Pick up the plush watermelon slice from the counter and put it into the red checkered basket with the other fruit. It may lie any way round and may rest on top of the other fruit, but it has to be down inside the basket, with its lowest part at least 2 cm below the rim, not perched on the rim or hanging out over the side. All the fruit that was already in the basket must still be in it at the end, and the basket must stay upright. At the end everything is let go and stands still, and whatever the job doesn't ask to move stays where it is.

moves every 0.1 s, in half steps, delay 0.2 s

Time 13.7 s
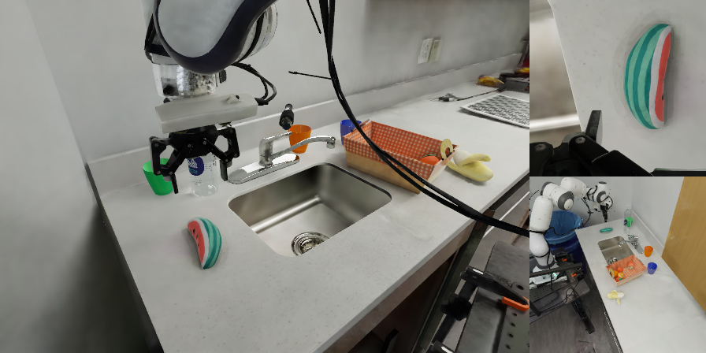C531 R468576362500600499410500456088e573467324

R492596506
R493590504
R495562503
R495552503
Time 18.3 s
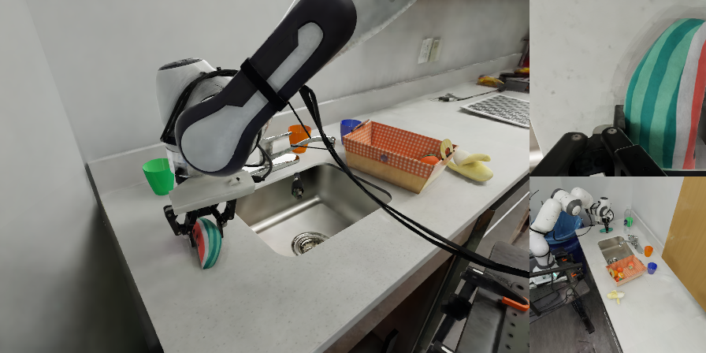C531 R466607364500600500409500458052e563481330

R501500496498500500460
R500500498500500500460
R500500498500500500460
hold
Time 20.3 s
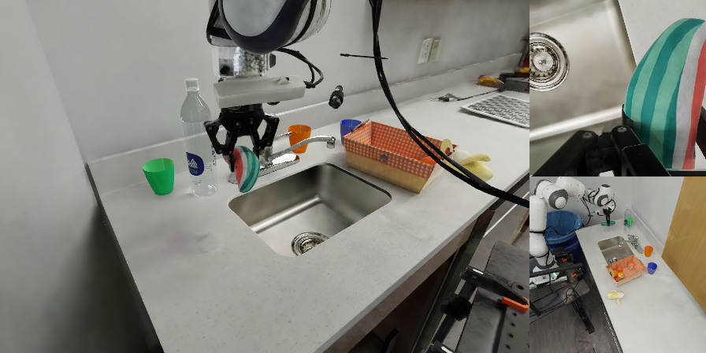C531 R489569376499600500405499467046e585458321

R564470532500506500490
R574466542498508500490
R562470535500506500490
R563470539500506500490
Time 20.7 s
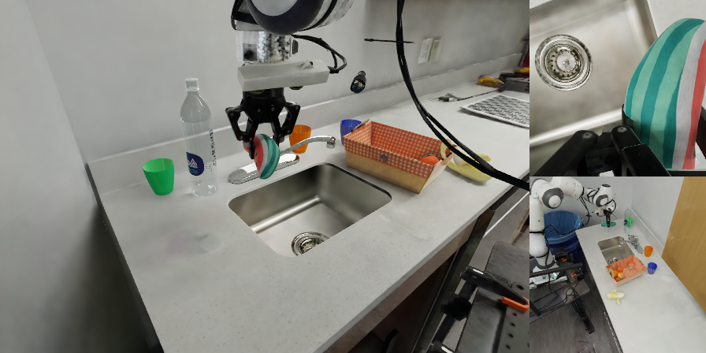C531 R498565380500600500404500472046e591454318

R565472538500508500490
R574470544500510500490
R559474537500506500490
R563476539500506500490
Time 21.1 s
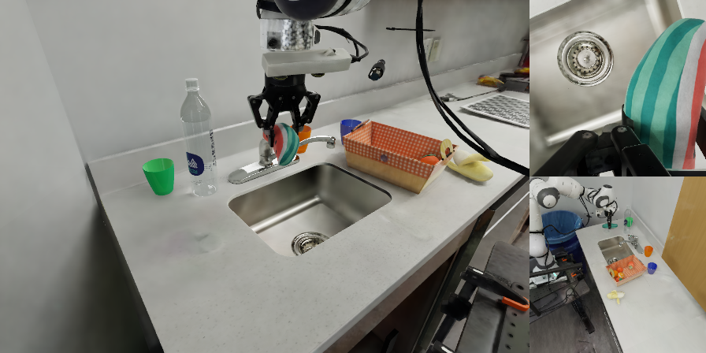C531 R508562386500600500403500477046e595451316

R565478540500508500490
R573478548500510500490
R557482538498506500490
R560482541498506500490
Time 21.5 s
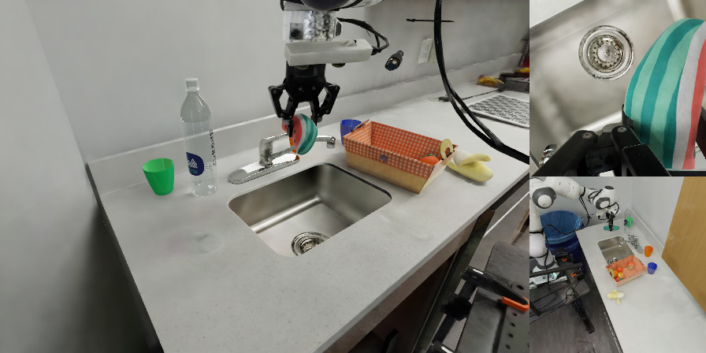C531 R518559392500600500402500482046e599450314

R562484543500508500490
R570484551500510500490
R556486542500506500490
R557488544500506500490
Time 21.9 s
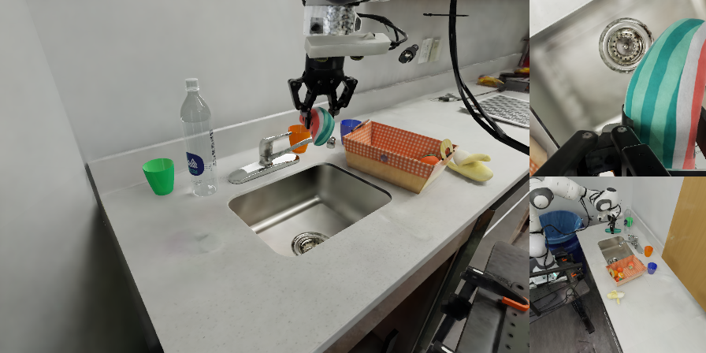C531 R528557398500600500401500488046e602449313

R559490545500508500490
R568490551500510500490
R553490543498506500490
R557492546498506500490
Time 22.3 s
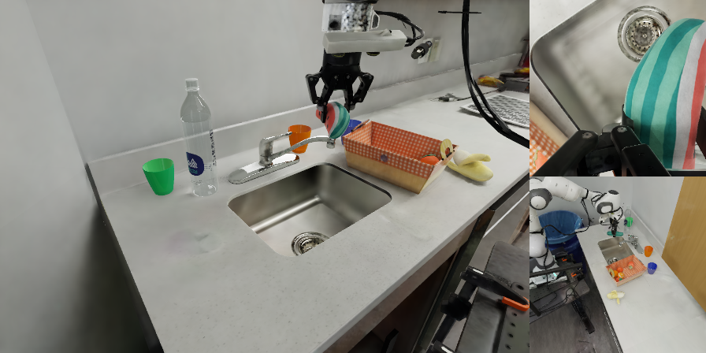C531 R537557405500600501400500493046e604448314

R558494551498506500490
R566496559500508500490
R550494549
R551498555500506502490
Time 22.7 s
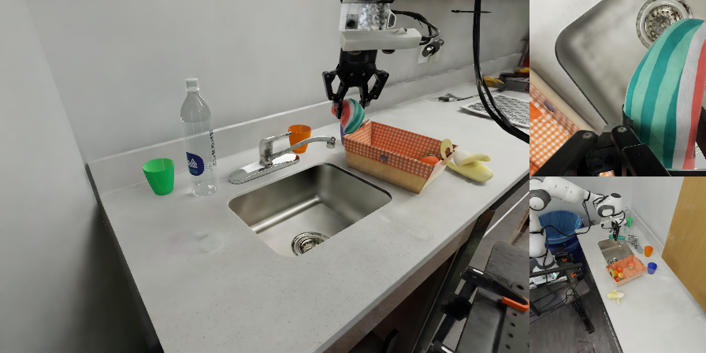C531 R548557411500600500400500498046e606448314

R552502559500506502490
R560504570500508502490
R545504562
R543510570500504500490
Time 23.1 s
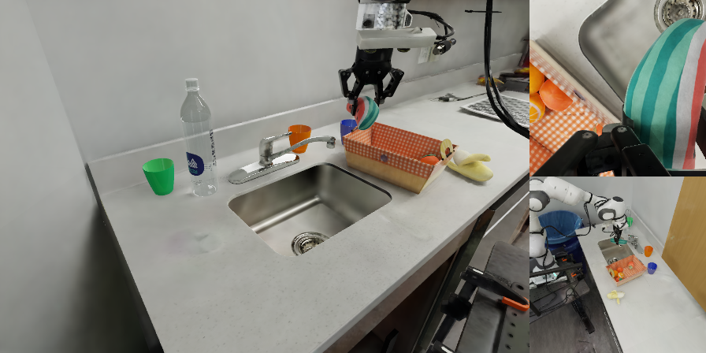C531 R558557416500600500400500504046e608448315

R544516574500504500490
R550520584500506500490
R540518575
R543522580
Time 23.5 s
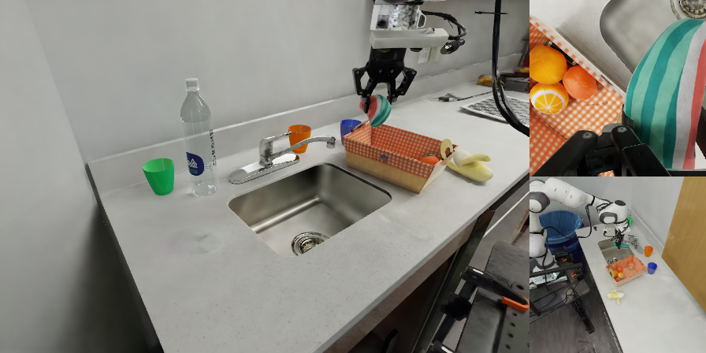C531 R567558422500600500400500508046e609449318

R544526582502502500490
R551530590502504500490
R539526579
R535530580
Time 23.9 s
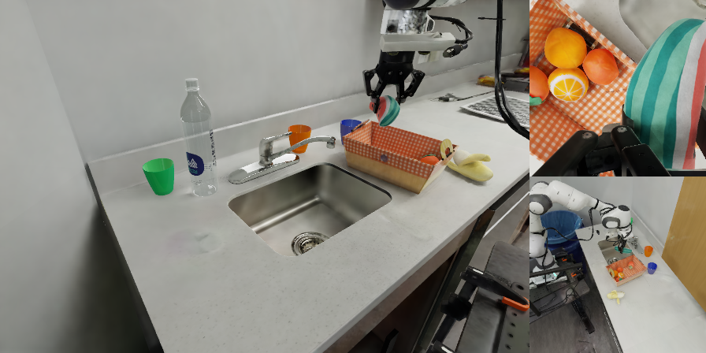C531 R575561429500600499401501511046e610451323

R527532578502500500490
R525532576
R524532573
R516526563
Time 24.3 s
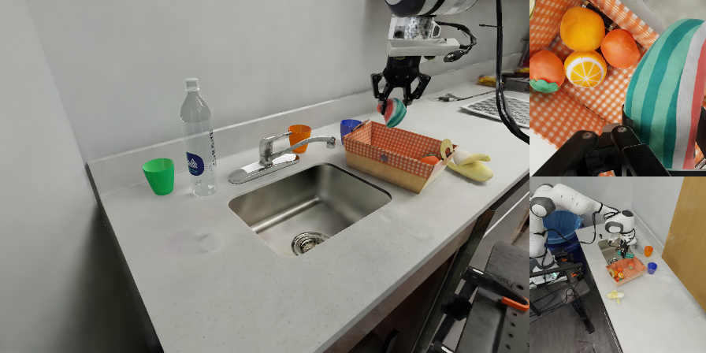C531 R582564435501600499401501514046e610454328

R511522560
R506520555
R504518552
R505520550
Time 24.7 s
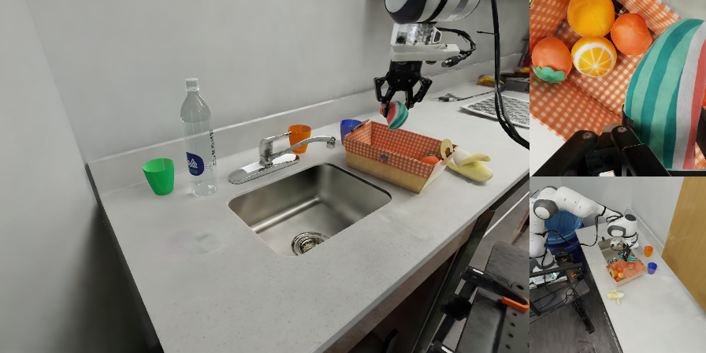C531 R586567439501600498401501514046e610456332

R505520550
R507520551
R507520551
R504516546
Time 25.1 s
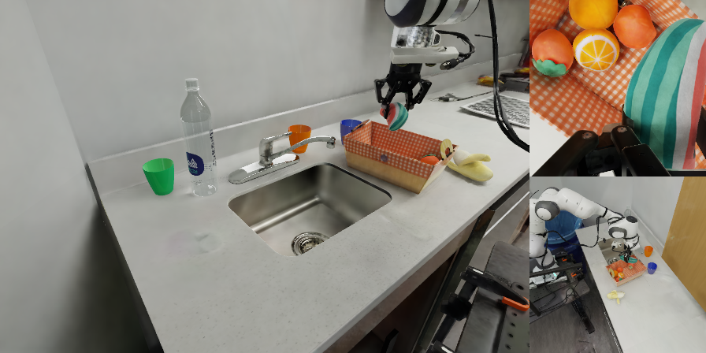C531 R587569441501600498401501514046e610457334

R500514543
R497510538
R496508536
R496508536
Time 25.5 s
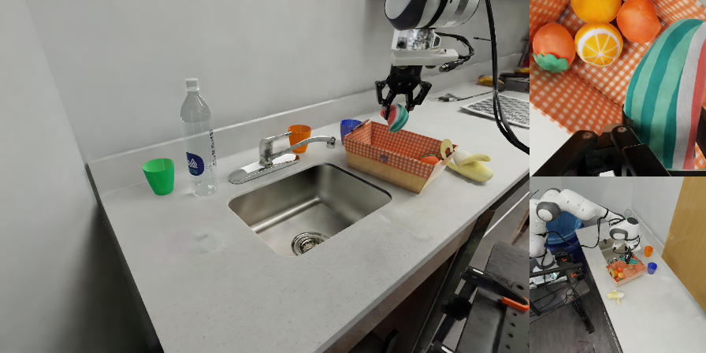C531 R588570443501600498401501514046e610458336

R496508534
R497508530
R499508522
R499506512
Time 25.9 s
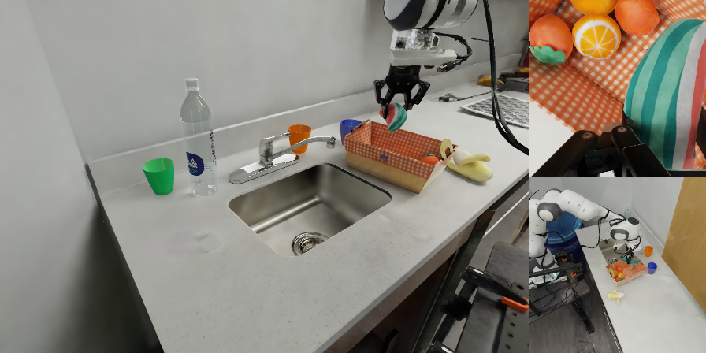C531 R588570445500600499401500514046e610459337

R499502504
R498498500
R499496496
R499496496
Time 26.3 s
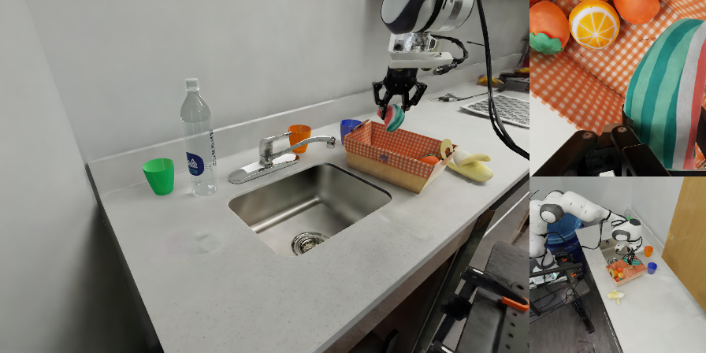C531 R588572448500600500401500513046e610461339

R499496494
R499496494
R499496494
R501496494
R501496494
R501496494
R501496494
R501498494
R501498494
R501500494
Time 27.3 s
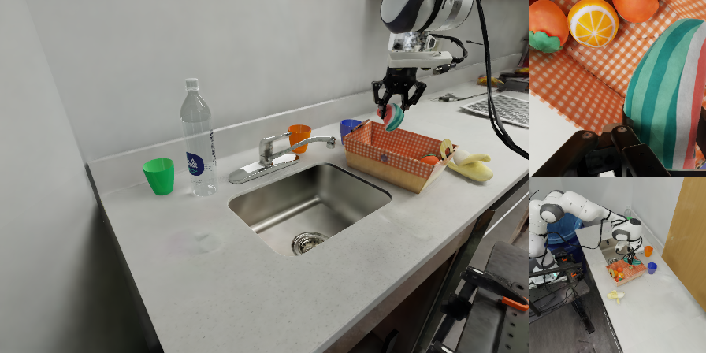C531 R588571448500600500401500513046e610461339

R501502494
R501502494
R501500496
hold
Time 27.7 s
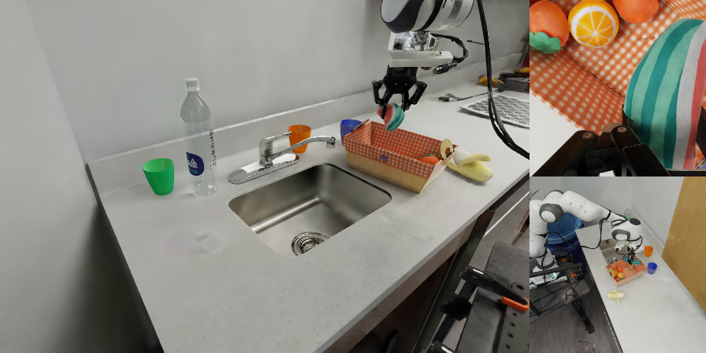C531 R588571448500600500401500513046e610461339

hold
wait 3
R501530502
R504560507
R506570510
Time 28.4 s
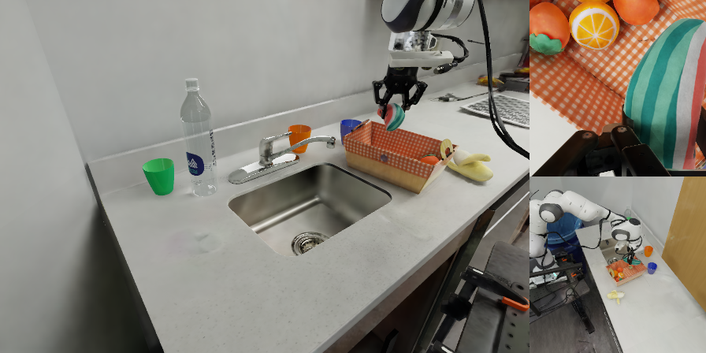C531 R588571447500600500401500513046e610460339

R503590515
R502600519
R500606518
R500584518
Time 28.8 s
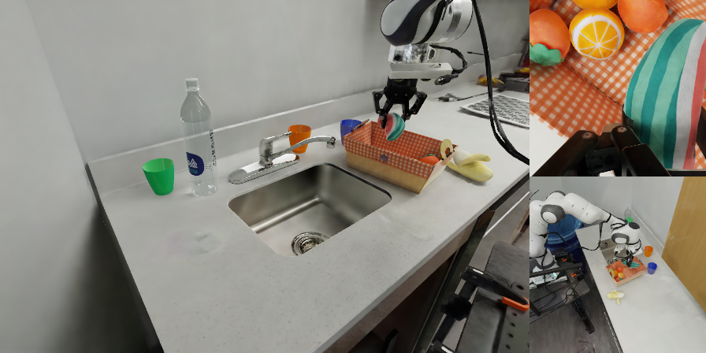C531 R589579446501600498401501513046e610462341

R498578516
R498568516
R498562516
R499558514
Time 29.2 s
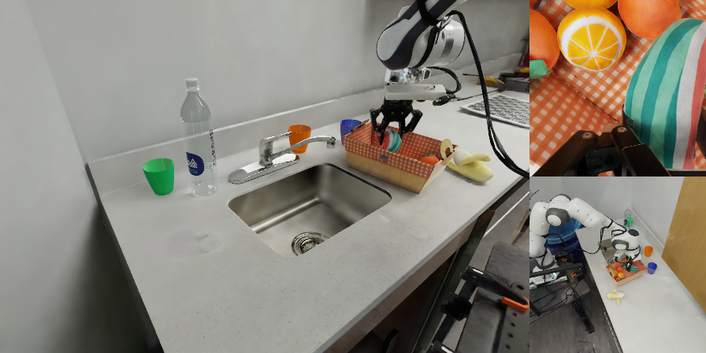C531 R589591446501600498401501513046e609466345

R498546516
R499540514
R499536514
R499534514
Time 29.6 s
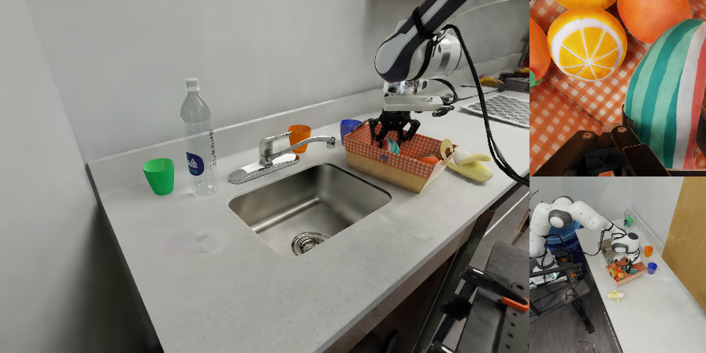C531 R589597446501600498401501513046e608469348

R499536514
R497536512
R497538512
R499534512
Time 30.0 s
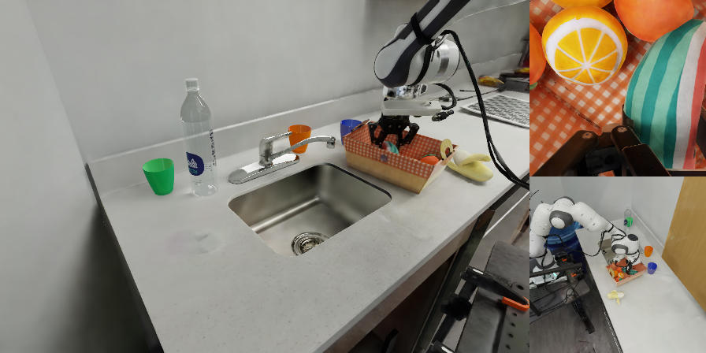C531 R589600446501600499401501513046e608470349

R499528512
R499522514
R499518514
R499516514
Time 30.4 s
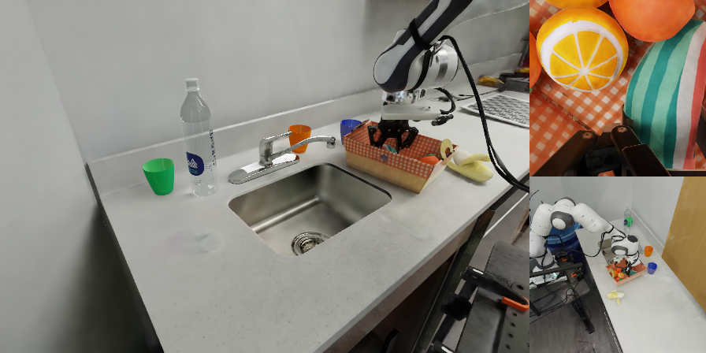C531 R589603445501600498401501513046e608471350

R499516514
R497514512
R498510510
R500506508
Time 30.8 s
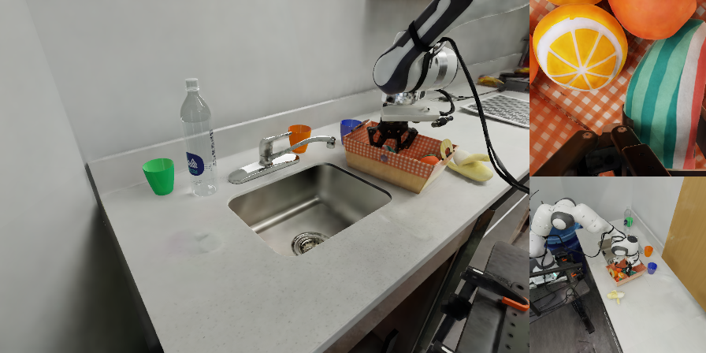C531 R589604446501600499401501513046e608471350

R500500508
R500496508
R499496506
hold
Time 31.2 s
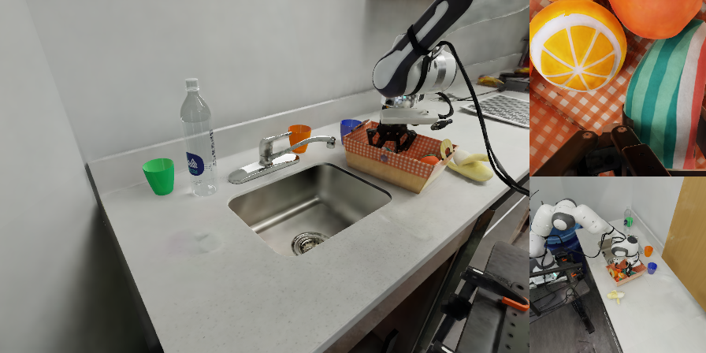C531 R589605447500600500401500513046e608472351

hold
hold
hold
hold
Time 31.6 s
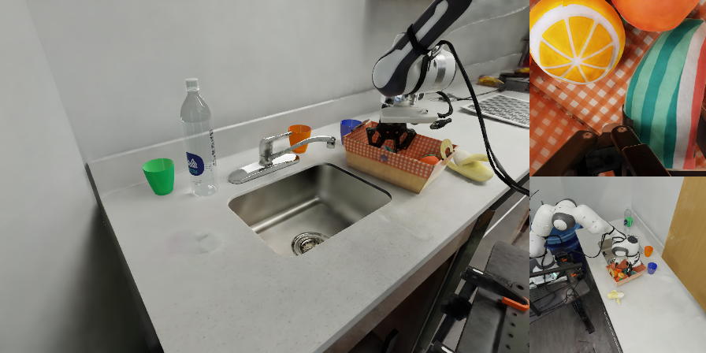C531 R589605448500600500401500513046e608473351

hold
hold
hold
hold
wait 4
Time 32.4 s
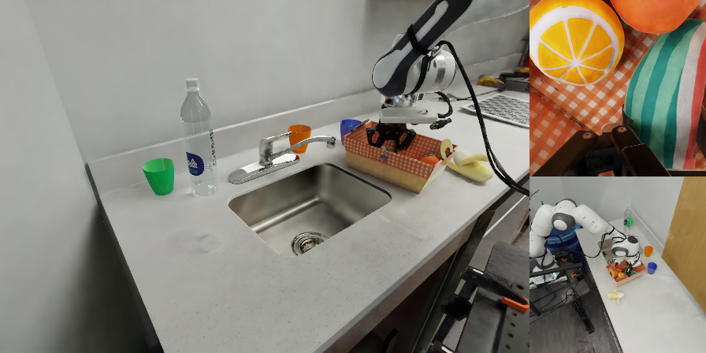C531 R589605447500600500401500513046e608473351

hold
R500500498500502500521
R500500498500502500521
R500500498500502500521
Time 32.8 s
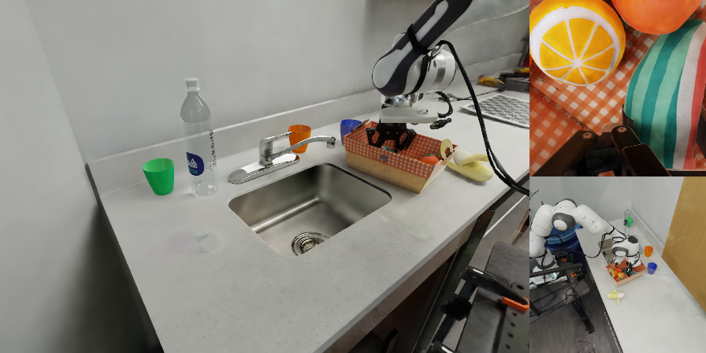C531 R589605447500600500401500513046e608473351

R500500498500502500515
R500500498500502500506
hold
hold
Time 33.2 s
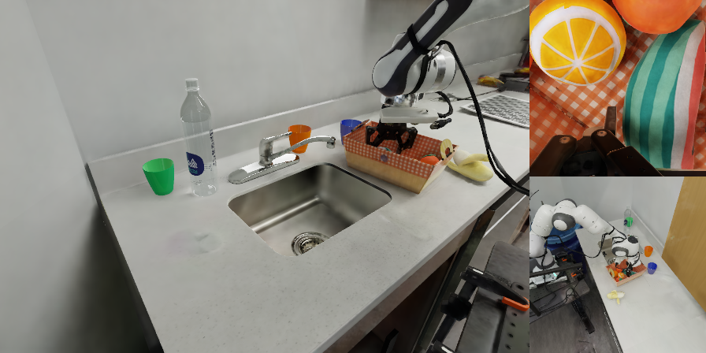C531 R589605447500600500401500513067e608473351

hold
hold
hold
hold
hold
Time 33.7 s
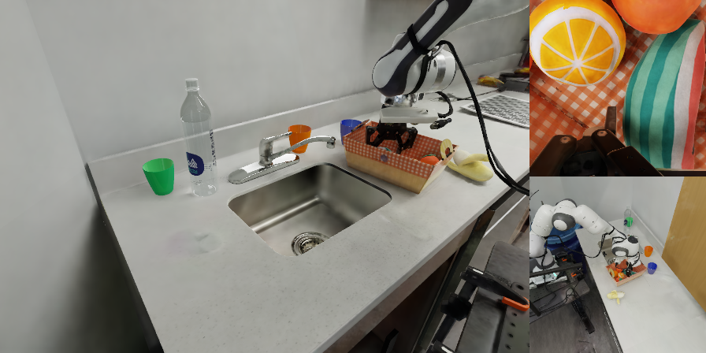C531 R589605447500600500401500513067e608472351

R500476500
R500452500
R500416498
R500384498
R500358498502500500521
R499346496502500500521
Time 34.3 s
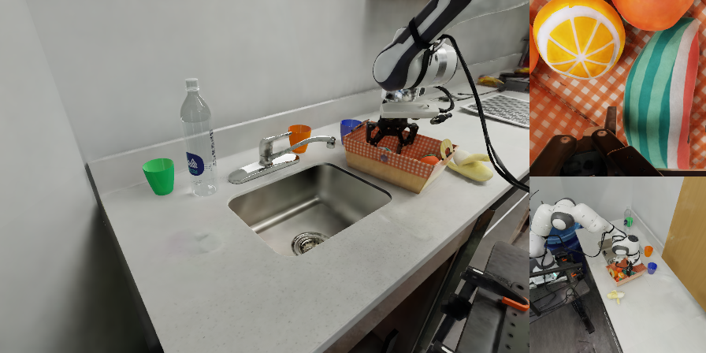C531 R589600448501600500401501514067e608470349

R499348494500500502518
R498354491500500502509
R497400493
R497444495
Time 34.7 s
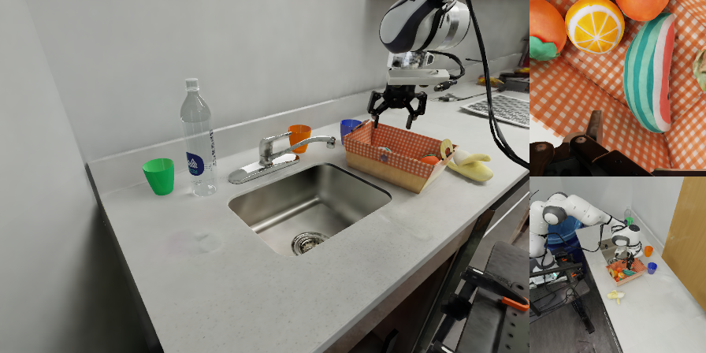C531 R590578448501600500401501514087e610463341

R497480495
R495500497
R494504499
R494502499
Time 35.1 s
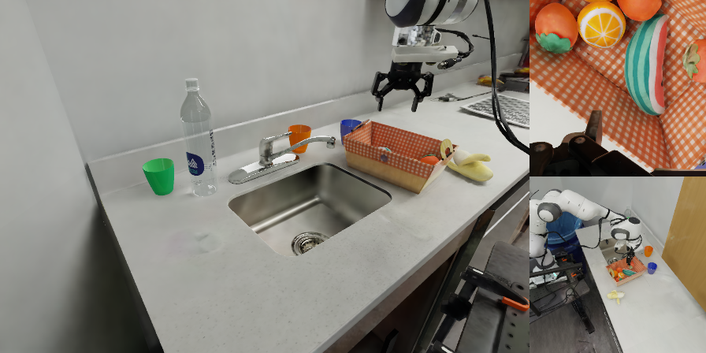C531 R590568447501600500401501514088e611459337

R496502499
hold
hold
hold
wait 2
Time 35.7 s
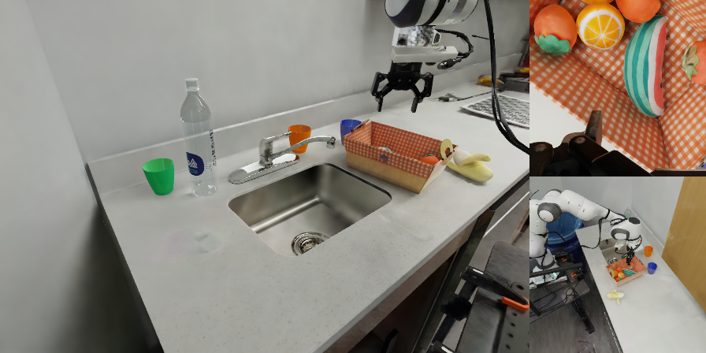C531 R590568447500600500401500514088e611459337

hold
hold
hold
hold
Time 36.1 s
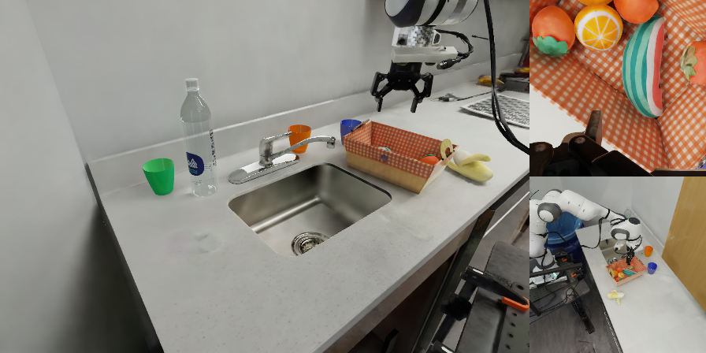C531 R589568447500600500401500514088e611459337

hold
hold
hold
hold
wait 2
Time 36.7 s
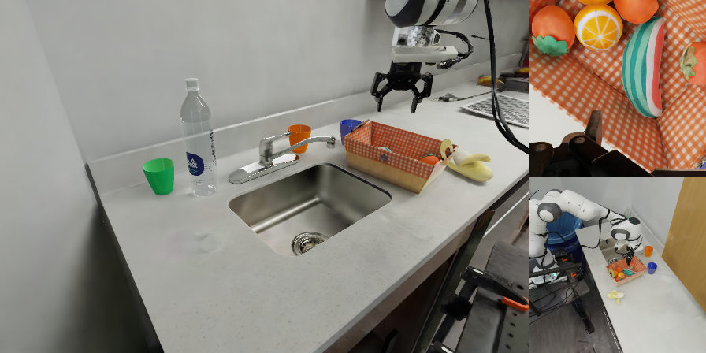C531 R589568447500600500401500514088e611459337

hold
hold
hold
hold
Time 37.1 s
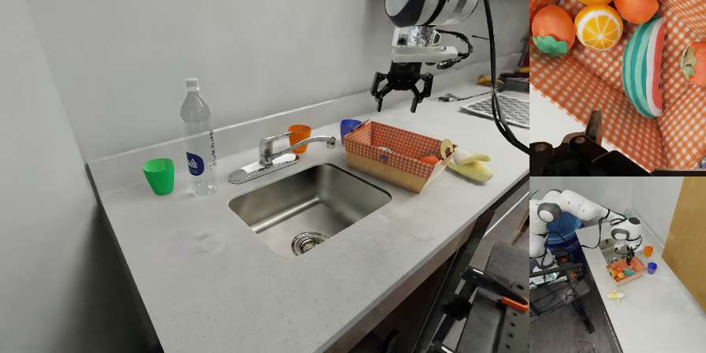C531 R589568447500600500401500514088e611459337

done
